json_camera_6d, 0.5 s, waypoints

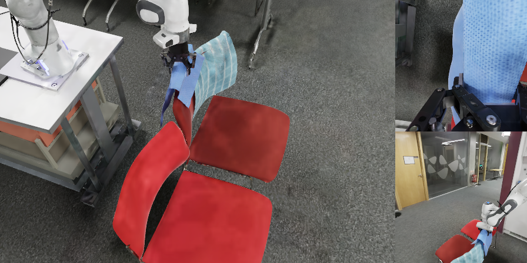R -71 -236 1284, 2 64 77, 100 6 -7, 61. Camera 1705, 0 -60 -80
{"arm": {"position": [-0.071, -0.236, 1.284], "rotation": [0.097, -0.764, 0.638, 0.995, 0.065, -0.074], "gripper": 0.061}}

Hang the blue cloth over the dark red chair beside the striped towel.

{"arm": {"position": [-0.072, -0.239, 1.282], "rotation": [0.100, -0.764, 0.637, 0.993, 0.039, -0.109], "gripper": 0.024}}
